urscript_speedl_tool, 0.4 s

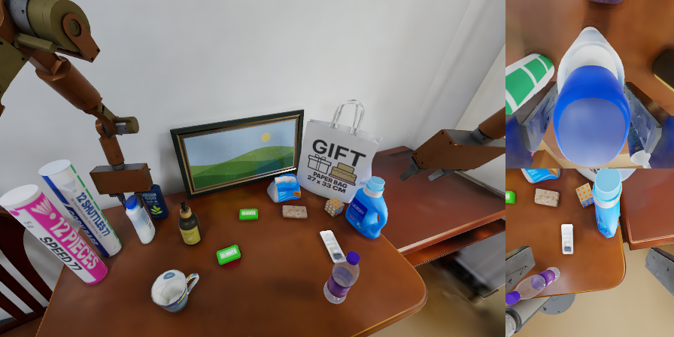R 446 354 427, -16 94 31, 98 13 13, 84. L -420 540 498, 2 99 -14, 99 0 11, 43. Base. Camera 716, 0 61 79, 100 0 0

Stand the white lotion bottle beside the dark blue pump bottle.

speedl(in_tool([0.000, 0.000, 0.000, 0.00, 0.00, 0.00]), a=5) # right
rq_move(1) # right
speedl(in_tool([-0.026, 0.007, -0.120, -0.01, 0.01, 0.01]), a=5) # left
rq_move(157) # left
set_base([0.000, 0.000, 0.000])
